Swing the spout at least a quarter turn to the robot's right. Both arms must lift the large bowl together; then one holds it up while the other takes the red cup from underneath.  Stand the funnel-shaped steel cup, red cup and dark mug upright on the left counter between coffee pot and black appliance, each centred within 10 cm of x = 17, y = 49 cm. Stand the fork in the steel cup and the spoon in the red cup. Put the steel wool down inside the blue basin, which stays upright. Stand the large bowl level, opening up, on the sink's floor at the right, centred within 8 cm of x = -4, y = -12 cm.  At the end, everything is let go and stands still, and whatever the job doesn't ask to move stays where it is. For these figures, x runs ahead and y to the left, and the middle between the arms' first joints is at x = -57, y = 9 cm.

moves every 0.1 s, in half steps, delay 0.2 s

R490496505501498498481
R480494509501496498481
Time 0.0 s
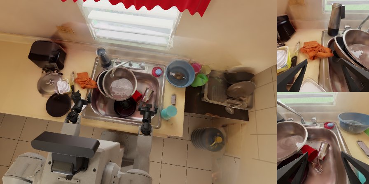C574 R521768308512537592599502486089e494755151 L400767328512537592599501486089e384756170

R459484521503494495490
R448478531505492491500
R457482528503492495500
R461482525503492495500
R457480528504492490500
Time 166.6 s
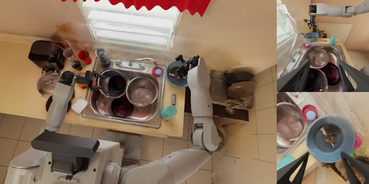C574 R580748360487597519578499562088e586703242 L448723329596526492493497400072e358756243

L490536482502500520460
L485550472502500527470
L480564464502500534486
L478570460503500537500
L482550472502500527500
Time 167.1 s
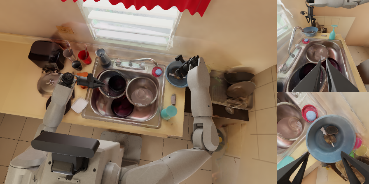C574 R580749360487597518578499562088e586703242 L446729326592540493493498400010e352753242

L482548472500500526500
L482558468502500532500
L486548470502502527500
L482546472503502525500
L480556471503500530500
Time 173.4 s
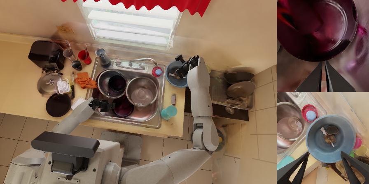C574 R580749360487597518578499562088e586703242 L442817304543590497493500400008e347755226

L471412498
L475394499501500498500
L481386500500500493500
L485384502500500488540
L485384505500500486540e483490497
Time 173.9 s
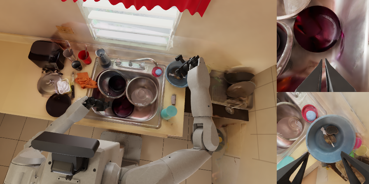C574 R580749360487597518578499562088e586703242 L439797303545589496493499400008e340751227

L487400502500500486539e491496495
L493414500500498486519
L498444492496500491508
L494464494497500493500
L492484502
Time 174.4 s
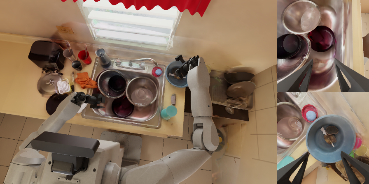C574 R580749360487597518578499562088e586703242 L438771305556583496493501400058e337749228

L492494502
L494502499
L495502497
L495502497
L495502497
L495502497
hold
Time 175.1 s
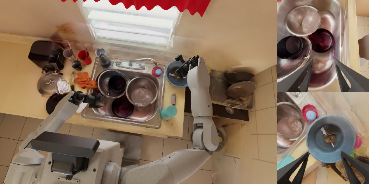C574 R580749360487597518578499562088e586703242 L437767305558581496493500400058e336749228

hold
hold
hold
hold
hold
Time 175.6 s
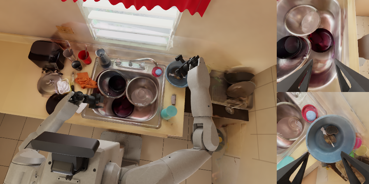C574 R580749360487597518578499562088e586703242 L437768304558581496493500400058e336749227

hold
hold
hold
hold
hold
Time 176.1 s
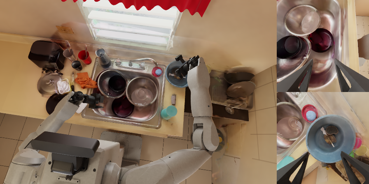C574 R580749360487597518578499562088e586703242 L437768304558581496493500400058e336749227

hold
hold
hold
hold
hold
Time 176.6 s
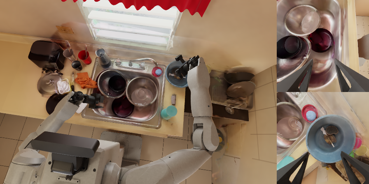C574 R580749360487597518578499562088e586703242 L437768304558581496493500400058e336749227

done
